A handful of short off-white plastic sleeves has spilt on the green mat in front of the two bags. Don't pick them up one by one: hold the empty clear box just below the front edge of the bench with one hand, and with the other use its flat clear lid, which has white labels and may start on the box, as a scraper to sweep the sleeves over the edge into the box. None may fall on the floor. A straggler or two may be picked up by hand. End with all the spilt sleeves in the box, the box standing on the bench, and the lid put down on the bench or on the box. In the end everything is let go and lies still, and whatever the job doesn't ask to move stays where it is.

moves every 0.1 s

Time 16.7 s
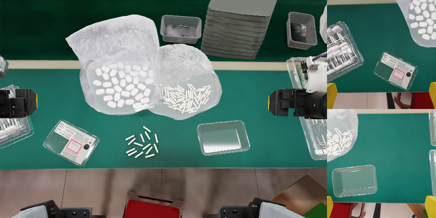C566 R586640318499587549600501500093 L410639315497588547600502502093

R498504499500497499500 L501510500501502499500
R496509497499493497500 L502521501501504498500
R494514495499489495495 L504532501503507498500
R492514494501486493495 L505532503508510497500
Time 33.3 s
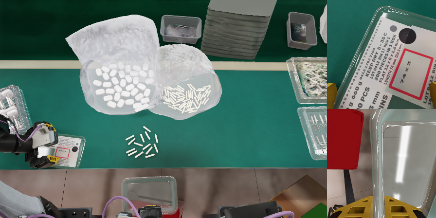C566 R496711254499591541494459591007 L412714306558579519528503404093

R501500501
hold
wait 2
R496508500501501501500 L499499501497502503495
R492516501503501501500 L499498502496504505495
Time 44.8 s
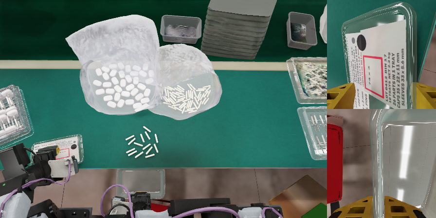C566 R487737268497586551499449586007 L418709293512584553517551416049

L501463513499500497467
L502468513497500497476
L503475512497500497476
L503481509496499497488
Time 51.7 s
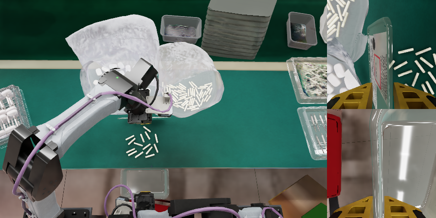C566 R491738268500586551498449586007 L493687325529595508501508400017

R493495500500500504495 L490511491494499504500
R495497500 L490511491494499504500
R497500500 L490511491494499504500
R500501500 L491513492498499504500
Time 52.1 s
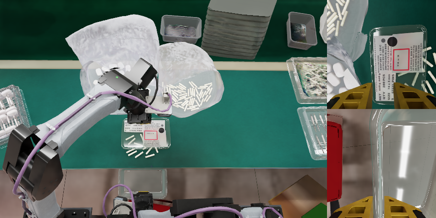C566 R489737268497586551500449586007 L492688324528596507501507400017

L492514493503499503500
L494513496510499502500
L499504504518499500500
L504491512522499498500
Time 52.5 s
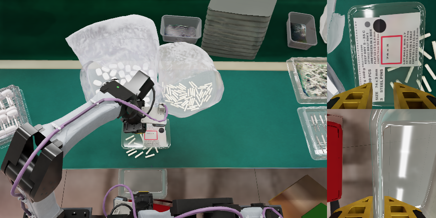C566 R489737268497586551500449586007 L488698320522598505501505400017

L509482516525499496500
L510482518525499495500
L507484515520498496482
L507483514516498496482
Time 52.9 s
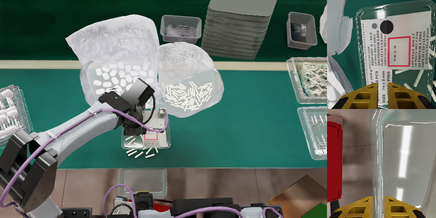C566 R489737268497586551500449586007 L488699321523596517499518402003

L507480513513498496494
L506480510511498497500
L505481508510498497500
L505481507509498497500
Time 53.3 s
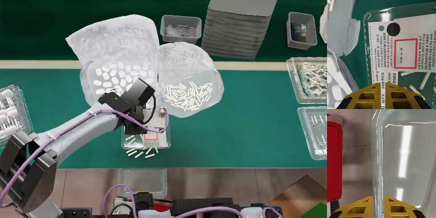C566 R489737268497586551500449586007 L489698322524595522500522403000

L505483506508498497500
L503489504505499498500
L501497502
L499502500
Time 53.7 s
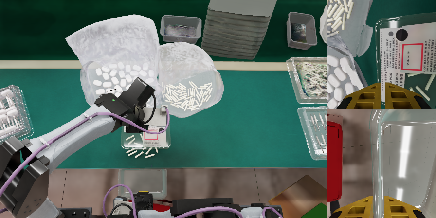C566 R489737268497586551500449586007 L490694324526593528501528404000

L499503499
L500502500
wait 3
L500504500497500500540
L501507500495500501540
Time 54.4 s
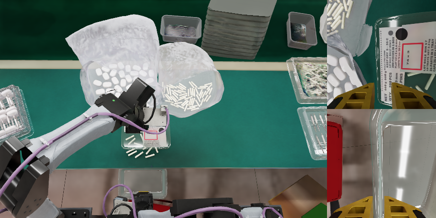C566 R489737268497586551500449586007 L490694324525593528501528404026

L501512500491500501540
L501517500487500501540
L501522498482500502540
L500524495480500502528
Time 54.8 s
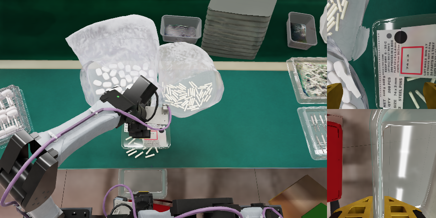C566 R489737268497586551500449586007 L492697325525594521501522402084

L499524494479500502512
L498523492478501501505
L498523491477501501500
L498523490477501501500
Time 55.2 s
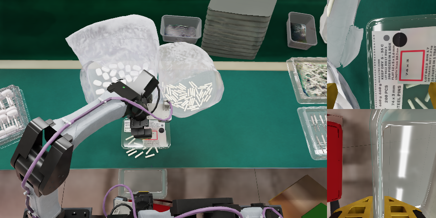C566 R489737268497586551500449586007 L492703326525597508502508400092

L497524489480501501500
L497524488482502501500
L496524488486502501500
L496524490488502501500
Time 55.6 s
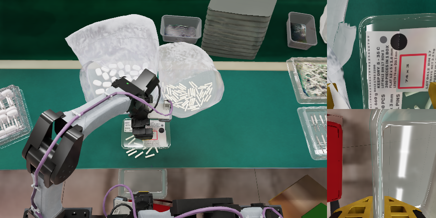C566 R489737268497586551500449586007 L493707326525597500503499400092

L496522490490502501500
L495523490491502501500
L495521488492502501500
L495519486492502501500
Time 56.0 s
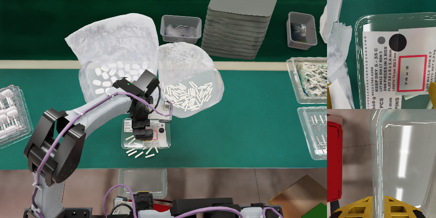C566 R489737268497586551500449586007 L493709326525597499502498400092

L494519481491502501500
L495516478492502501500
L494515474492501501500
L493512471492501502500
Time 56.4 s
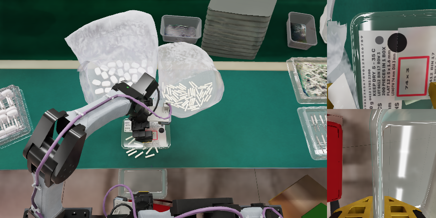C566 R489737268497586551500449586007 L493711325527596500502499400092

L493510468491501502500
L493510465490501503500
L493510464490501504500
L492510464489501504500
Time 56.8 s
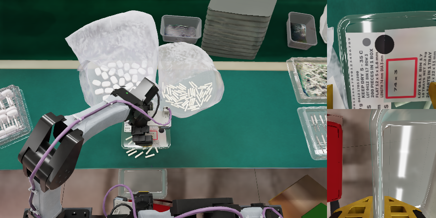C566 R489737268497586551500449586007 L494711321528596500501500400092

L491510467489500504500
L491509469490500504500
L491508471490500504500
L492507472491500503500
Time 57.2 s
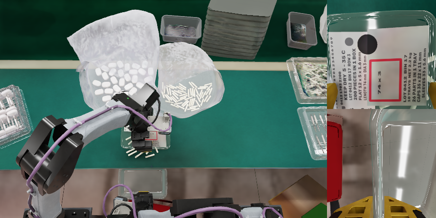C566 R489737268497586551500449586007 L493712316526596498501498400092

L493505476492500503500
L493504478492499502500
L494502481493499502500
L494501483494500501500
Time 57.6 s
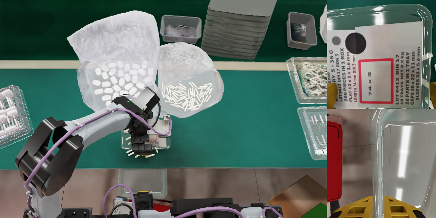C566 R489737268497586551500449586007 L493713314525597497501496400092

L495501484494500501500
L495501486494500501500
L495501487494500501500
L495501487494500501500
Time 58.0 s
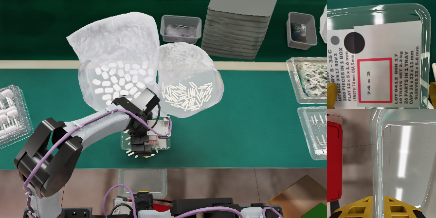C566 R489737268497586551500449586007 L493713313525597497501496400092

L495501487494500501500
L496501488494500501500
L496502489494500502500
L496502490495500502500
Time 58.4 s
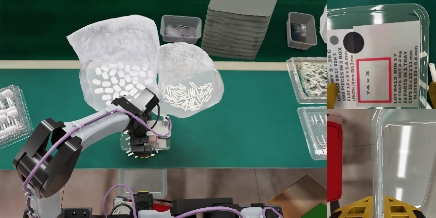C566 R489737268497586551500449586007 L493713312526597496502495400092

L496502490495500502500
L496502491496501502500
L496502492496501502500
L496502494497501502500
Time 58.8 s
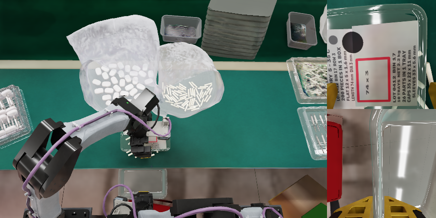C566 R489737268497586551500449586007 L492713311526596494502493400092

L497502495497501502500
L497503496
L497503497
L498503497
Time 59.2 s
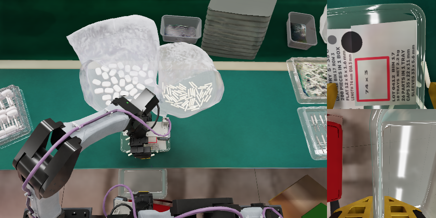C566 R489737268497586551500449586007 L492713310526596492502492400092

L498503498
L498503499
L499503500
L499503500
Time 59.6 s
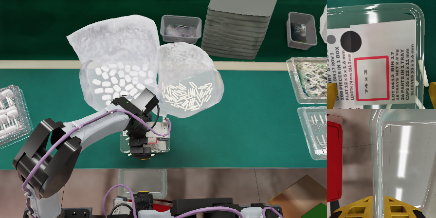C566 R489737268497586551500449586007 L492712310525596491501491400092

L499503501
L500503501
L500503502
L500503502
L500503502
L500503502
L500503500
L500503498
L500503495
L500503491
L500503487
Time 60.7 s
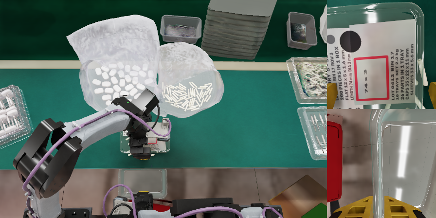C566 R489737268497586551500449586007 L492713310524597491501491400092

L500502483
L500502480
L500501476
L499501475497499499500
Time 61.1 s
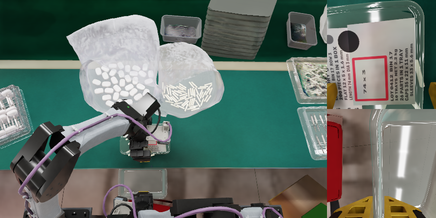C566 R489737268497586551500449586007 L492713308523597494500494400092

L499501475497498499500
L499500478496498499500
L499500478496498499500
L499500478496498499500
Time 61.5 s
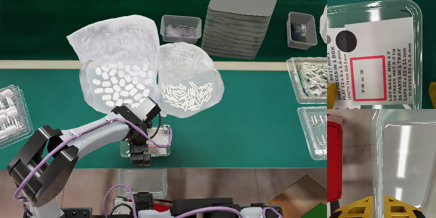C566 R489737268497586551500449586007 L492713305523597495500495400092

L499500477496499499500
L499500478495499499500
L499500480495498498500
L499500481495499498500
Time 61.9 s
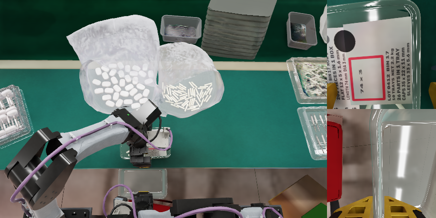C566 R489737268497586551500449586007 L492713303523597496500496400092

L499500482495499498500
L499500483495499499500
L499500483495499499500
L499500483495499499500
L499500483495499499500
